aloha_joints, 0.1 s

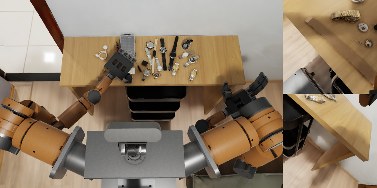R joints 84 -98 55 71 -104 -126 -43, 330 -557 151, 77 0 -63, 1 100 1, 150, tips -94 -46 167, -184 -207 116, -160 -231 112, -38 -91 42, -19 -109 35. L joints -94 -96 -71 83 -65 9 -99, 472 58 61, 11 0 -99, 99 0 11, 42, tips -96 75 149, -102 123 150, -73 134 149, -36 90 44, -18 109 35. Camera -161 -22 1418, 33 0 -94, -1 -100 0
[-1.633, -1.667, -1.241, 1.451, -1.132, 0.158, -1.728, 0.28, -0.096, 0.075, 0.149, -0.102, 0.123, 0.150, -0.073, 0.134, 0.149, -0.036, 0.090, 0.044, -0.018, 0.109, 0.035, 1.463, -1.713, 0.966, 1.232, -1.814, -2.206, -0.758, 1.00, -0.094, -0.046, 0.167, -0.184, -0.207, 0.116, -0.160, -0.231, 0.112, -0.038, -0.091, 0.042, -0.019, -0.109, 0.035]

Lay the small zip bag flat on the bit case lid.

[-1.628, -1.706, -1.312, 1.484, -1.153, 0.085, -1.670, 0.27, -0.096, 0.074, 0.149, -0.102, 0.123, 0.150, -0.073, 0.134, 0.149, -0.036, 0.090, 0.044, -0.019, 0.110, 0.035, 1.463, -1.713, 0.966, 1.232, -1.814, -2.206, -0.758, 1.00, -0.094, -0.046, 0.167, -0.184, -0.206, 0.116, -0.160, -0.231, 0.112, -0.038, -0.091, 0.042, -0.019, -0.109, 0.035]
